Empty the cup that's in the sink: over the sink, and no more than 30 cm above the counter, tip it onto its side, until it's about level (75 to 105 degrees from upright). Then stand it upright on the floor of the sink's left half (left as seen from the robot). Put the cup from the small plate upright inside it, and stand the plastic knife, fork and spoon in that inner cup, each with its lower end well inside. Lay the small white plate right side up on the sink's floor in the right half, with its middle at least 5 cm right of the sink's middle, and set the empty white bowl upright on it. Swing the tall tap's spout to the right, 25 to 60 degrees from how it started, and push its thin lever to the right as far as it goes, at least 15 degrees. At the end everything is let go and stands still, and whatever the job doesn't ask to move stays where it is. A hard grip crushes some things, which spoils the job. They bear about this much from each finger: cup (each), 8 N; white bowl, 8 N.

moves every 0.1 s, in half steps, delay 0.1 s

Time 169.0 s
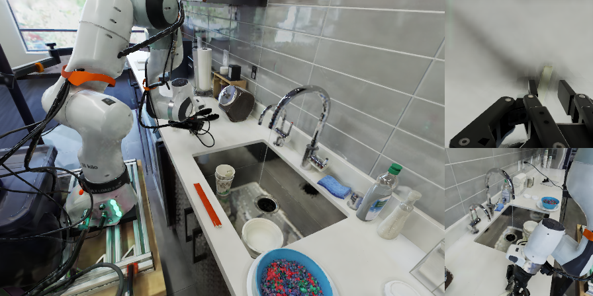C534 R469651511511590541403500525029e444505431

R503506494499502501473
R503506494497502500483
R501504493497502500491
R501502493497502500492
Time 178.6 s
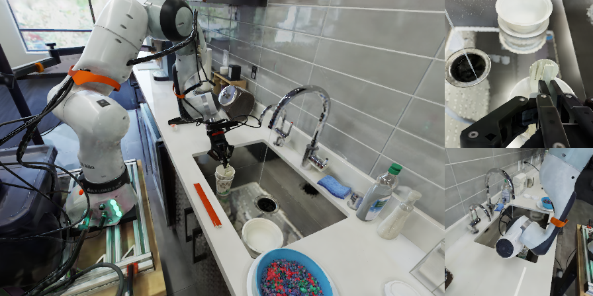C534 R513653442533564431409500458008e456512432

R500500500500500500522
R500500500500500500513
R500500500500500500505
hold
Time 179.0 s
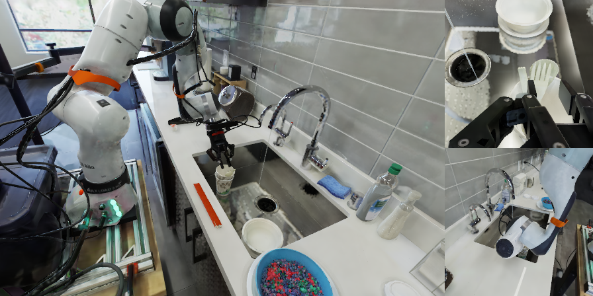C534 R513653442533564431409500458032e456512432

hold
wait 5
R493474513
R487450524
R486414525503502500500
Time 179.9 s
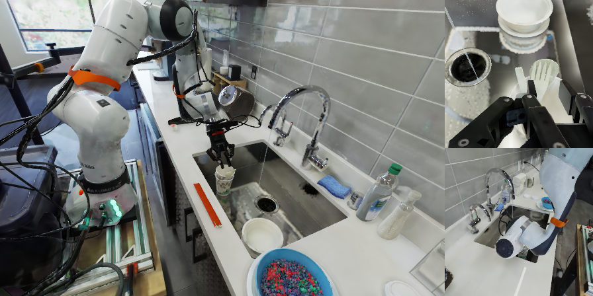C534 R513653443533564431410501457032e455512431

R483382520506504500500
R497370475516512501500
R507372428524516504500
R518380384528520506500
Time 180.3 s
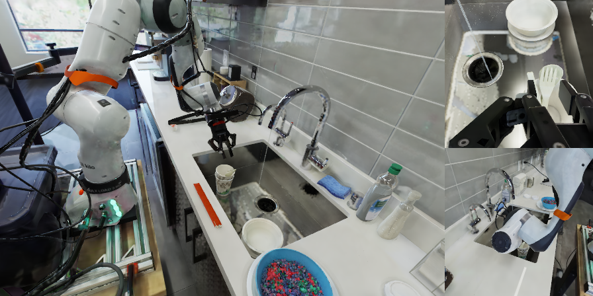C534 R515641447535566433409507459032e452505426

R525392360535520507500
R525400357540520506500
R520404362541520504500
R523406373544520502500
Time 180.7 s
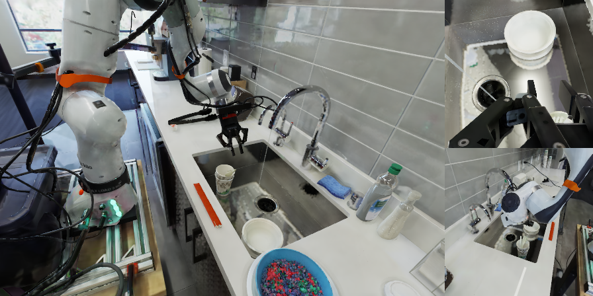C534 R523628433530574439406512468032e448493411

R529408381547520502500
R530420403547520502500
R533432420547518502500
R524448445538514502500
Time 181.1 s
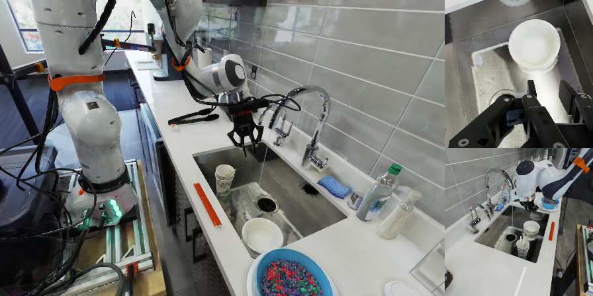C534 R533615413525586455403520484032e440485393

R531458458540514500500
R543464466542516500500
R531474478533512502500
R544476479534514500500
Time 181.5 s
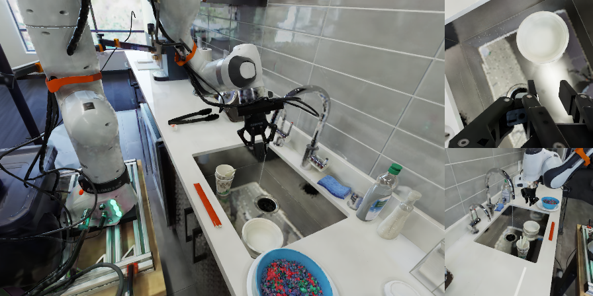C534 R540609406523592470403524497032e436483386

R557478489538516499500
R575480499545520497500
R589484499547520496500
R598490502545522495500
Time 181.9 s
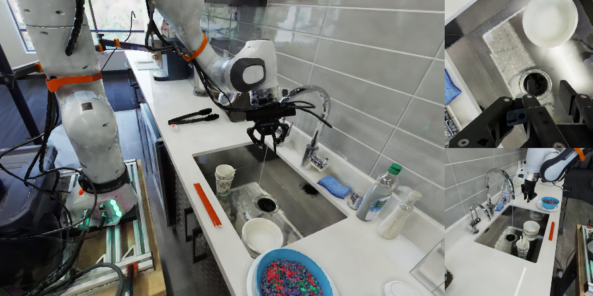C534 R548606404523596487404524512032e437483384

R600496505544522496500
R603500508544520496500
R606500508544520496500
R607500509545520495500
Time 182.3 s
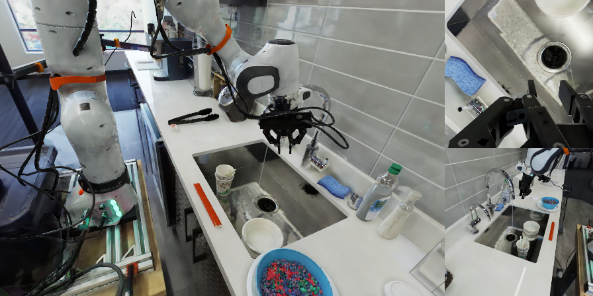C534 R561605405525597507407522530032e444485386

R607498512545520495500
R607498515547520493500
R607498517548520495500
R606498519548518495500
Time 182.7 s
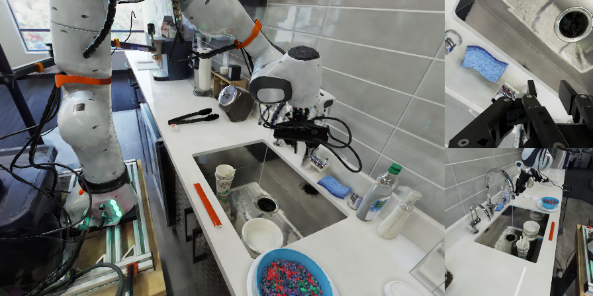C534 R574605405530593522412518545032e452489388

R606496522551518495500
R605508529547516493500
R597518536542512495500
R587526540534508495500
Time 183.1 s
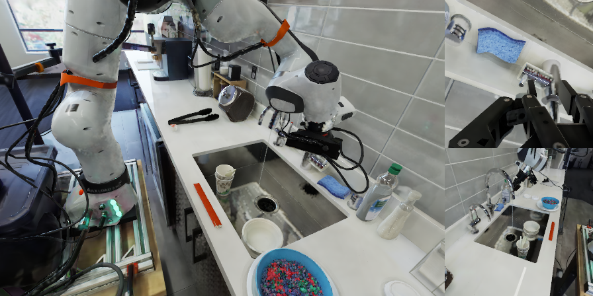C534 R589605406537584539420508560032e463495388

R566522536525504497500
R552524536518500496500
R539520534514498497500
R532518533513496496500
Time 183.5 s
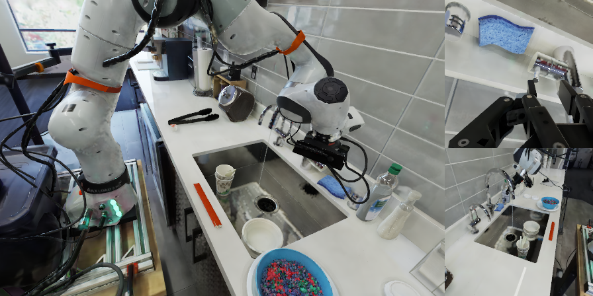C534 R597610410540580545423502564032e470501389

R528516528510496496500
R525512523510496496500
R523510520510498496500
R523508517510498496500
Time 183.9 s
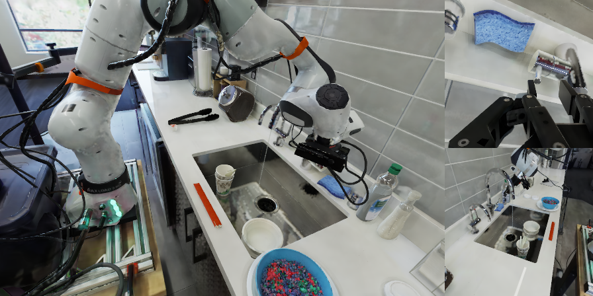C534 R600613413539579546423501564032e474504390

R520508517509498494500
R520510517507498496500
R517506514507498496500
R517502511507498496500
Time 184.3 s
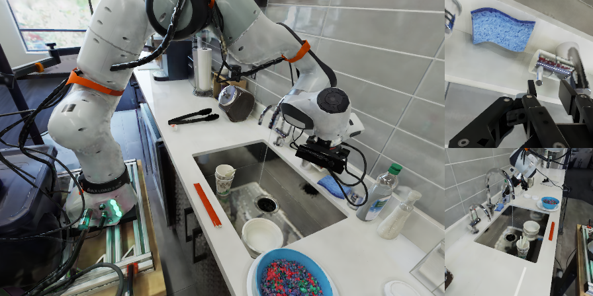C534 R601615414539579547423500564032e476506390

R514498509507498496500
R511496509507498496500
R510494507507498496500
R507494507507498496500
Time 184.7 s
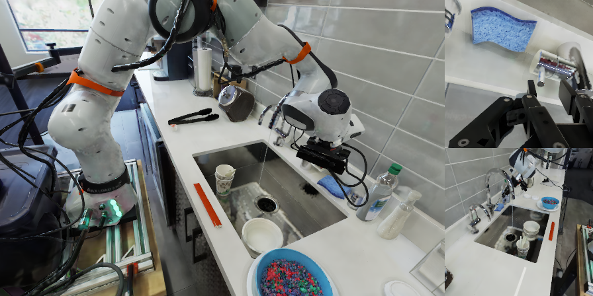C534 R602616415540579547423500564032e476507390

R507496504506498497500
R503498503
hold
R499500504
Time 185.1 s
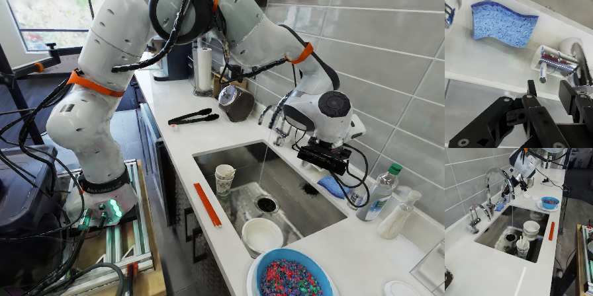C534 R604615415541577549423500564032e477507389

R499500504
hold
hold
hold
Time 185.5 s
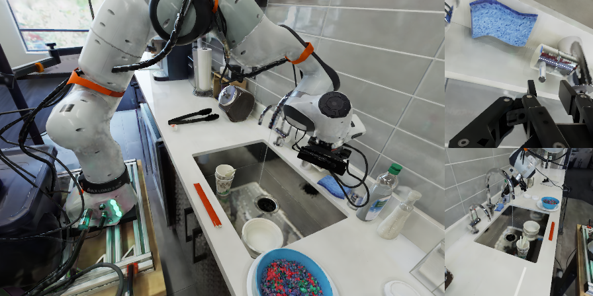C534 R604615416541577550423500563032e477507389

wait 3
R510518510
R520536523
R530554535
R537564545
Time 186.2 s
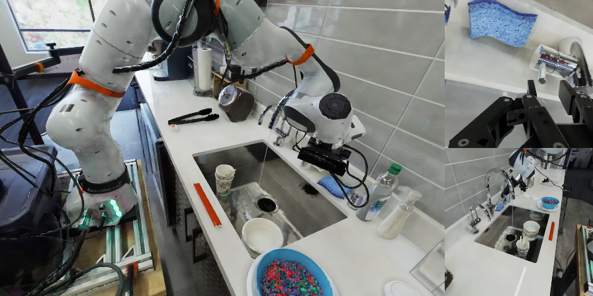C534 R604616416540577550422500563032e478508389

R534552537
R540538517
R544522499497504497500
R542516489499506496500
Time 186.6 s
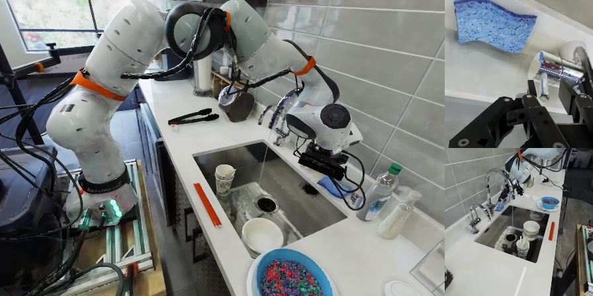C534 R607625422538577551421498561032e483514391

R538518482497506497500
R527516485
R524518487
R523518489
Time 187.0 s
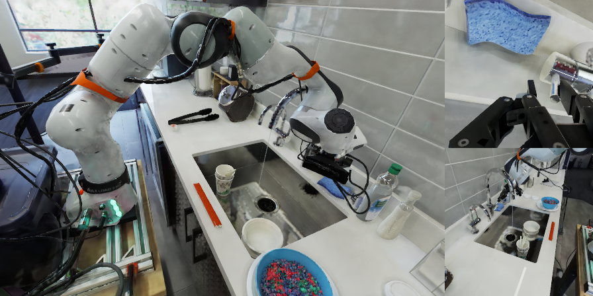C534 R611627420539576551422499562032e486519391

R521518490
R521518490
R520518492
R521518493
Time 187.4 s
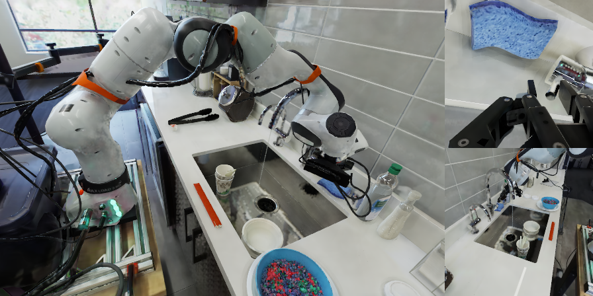C534 R613630419540577551422499562032e487521390

R518516493
R517510494
R514510494
R514510494
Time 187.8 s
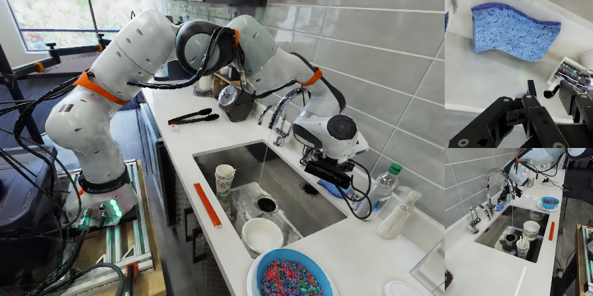C534 R614631419539576551422499562033e488522390

R514510494
R514510494
R514510494
R514510494
R514510494
R500500497497502497533
R484490501497502497533
R468460481497502497529
R449430463497504497521
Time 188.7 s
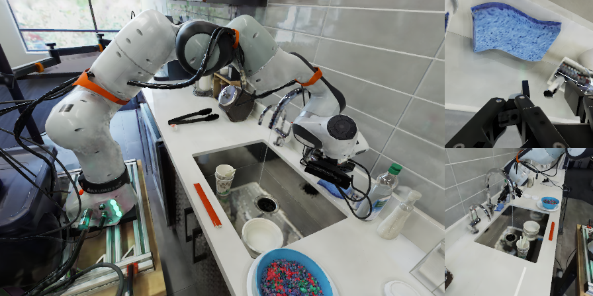C534 R614631419540576551422499562049e487521390

R414404456499508499512
R380388456499512499500
R388414470499510499500
R380430484497510500500
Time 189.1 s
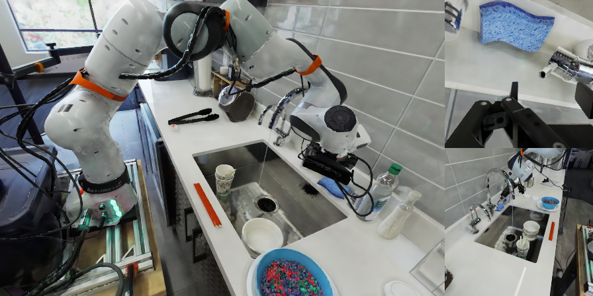C534 R608620414542575551424499565066e482513388

R378448494497510500500
R373454497497512500500
R393464497497510500500
R391460495496512499500
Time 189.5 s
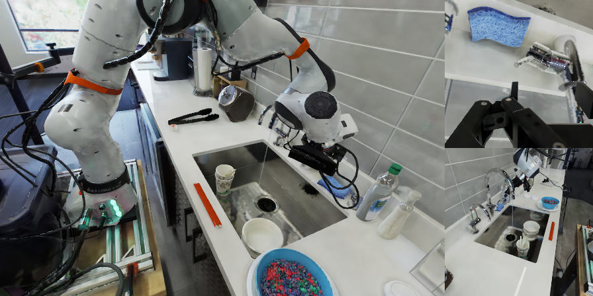C534 R596612413545574550427499568066e471501387

R391454495496512499500
R384450494497514497500
R400456495496510499500
R395454494497510497500
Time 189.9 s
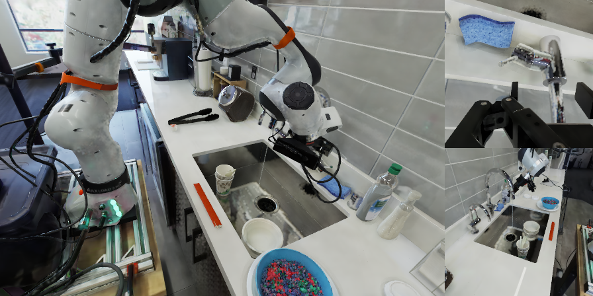C534 R586607414548573548430499572066e462494386

R393452494497512497500
R384450494497514497500
R401458494496512499500
R397454495496512499500
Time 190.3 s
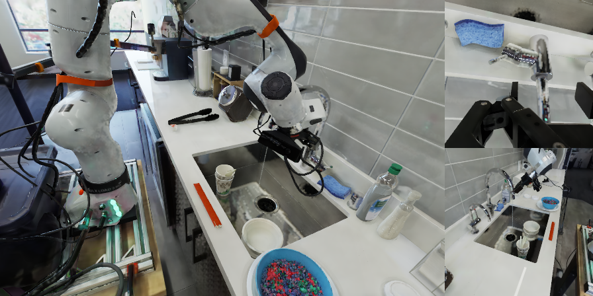C534 R575602414551572546434498575066e451488386

R395452494497512497500
R387450494497514497500
R402458492499512499500
R398454497499514499500
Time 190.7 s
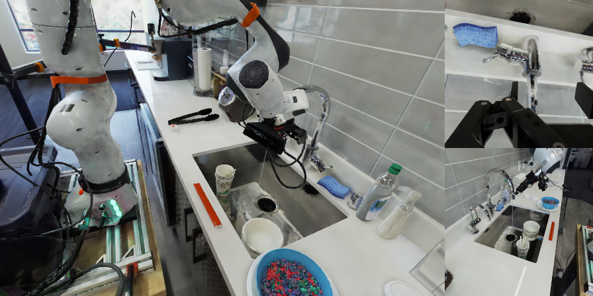C534 R565596414554572544437499578066e439484385

R397452501499516499500
R390450505500516500500
R405458504500514500500
R415464525500512500500
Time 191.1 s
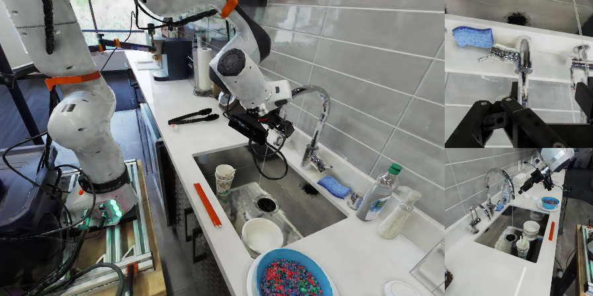C534 R554591416557571542441500581066e427481383

R426472545499510499500
R430476566499510499500
R446484551499508499500
R480498548499508501500
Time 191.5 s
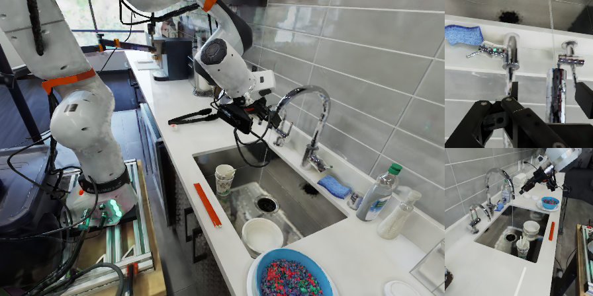C534 R546587424558570541442500582066e419481383

R513508541499508501500
R521510527499508501500
R548520523497508500500
R569530519497506500500
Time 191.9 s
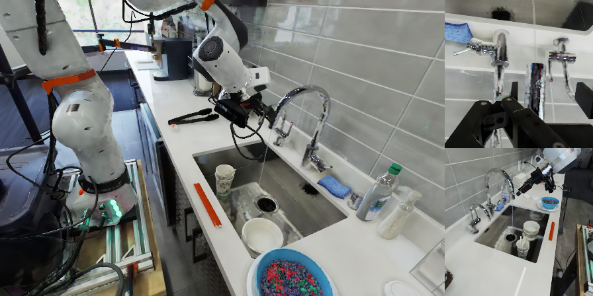C534 R545587431558570541443499582066e421481384

R561526510496506499500
R559520480494502500500
R555514451
R551504424494494497500
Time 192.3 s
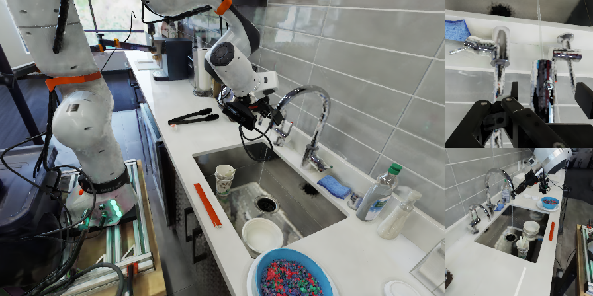C534 R552590433558571541444498583066e430482387

R546498415497488497500
R543498413497482497500
R543496410496482499500
R546496413496480499500
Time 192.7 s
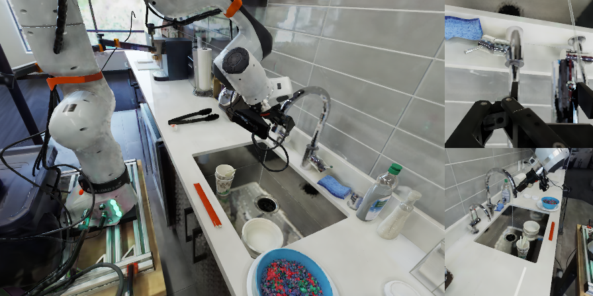C534 R558591424556570544440498580066e433482386

R551498418496480499500
R553498428496482499500
R553500437494484500500
R547502448494486500500
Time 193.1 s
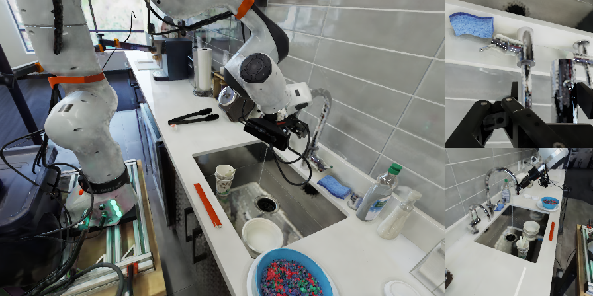C534 R565590412552570550432498573066e436483383

R536502465494490500500
R531502472494492500500
R527502476494492500500
R524502476496492501500
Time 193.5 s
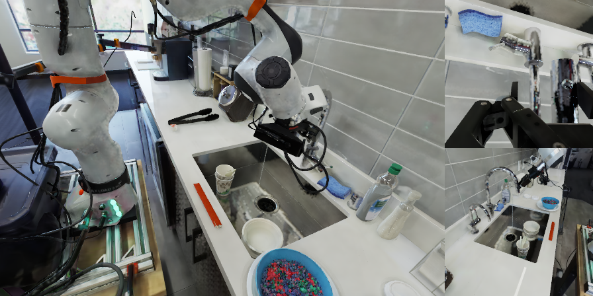C534 R570590407549570552428499570066e441484382

R523502475497492500500
R521502473497494500500
R521502473496494501500
R520502475494494500500
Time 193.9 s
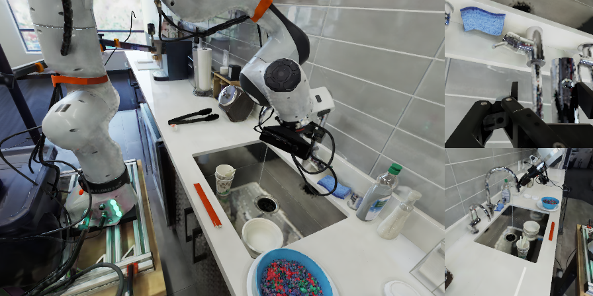C534 R573590405548569554426499567066e443485381

R517502477494496500500
R513502482
R507504487
R503504489
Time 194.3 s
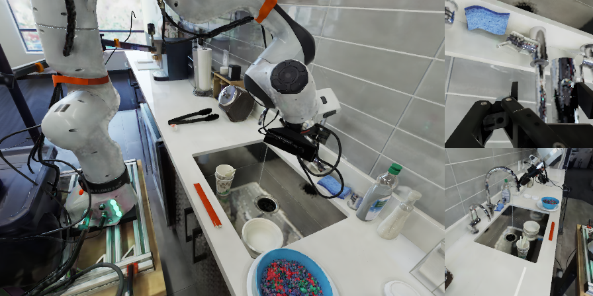C534 R575590403548569554425499567066e445485381

R503502489
R501504490
R500504492
R499504493
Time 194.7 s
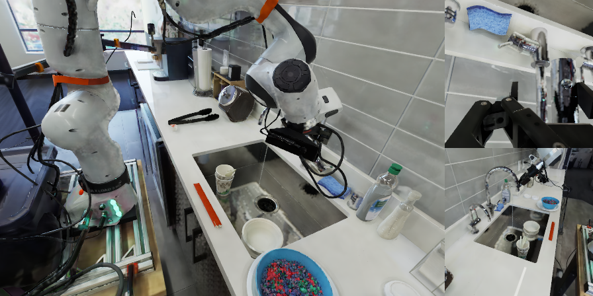C534 R575590403547570553425501566066e445485381

R497502497
hold
hold
hold
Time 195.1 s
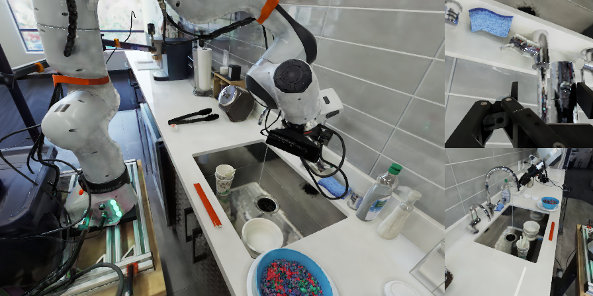C534 R575591402547571553424501565066e445485381

hold
hold
hold
hold
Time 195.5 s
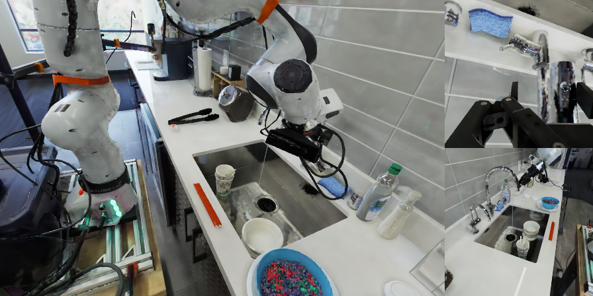C534 R575591402547571553425501566066e445485381

hold
hold
R489494506500498500523
R477490506500500500523
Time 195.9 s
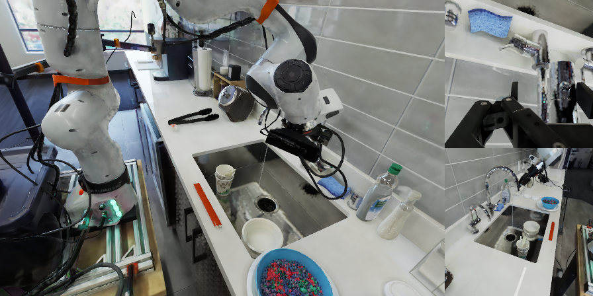C534 R575591402547571553425500566067e445485381

R465470490500500500520
R452452474500500500511
R438428454
R427410443
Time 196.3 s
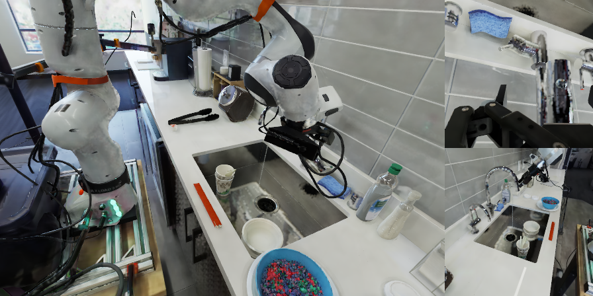C534 R574589401546571552425500566089e444485381

R422406442
R421410443
R438438463
R453466481
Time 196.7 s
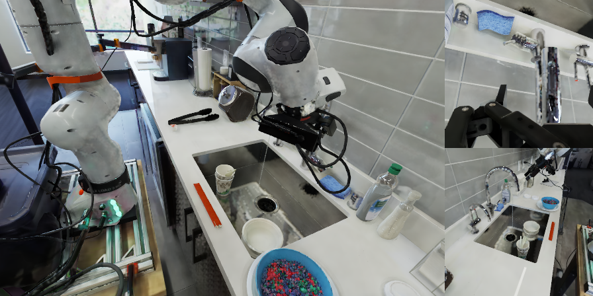C534 R567576392547571552425501566089e431482378

R469488497
R477500503
R483502503
R486500503
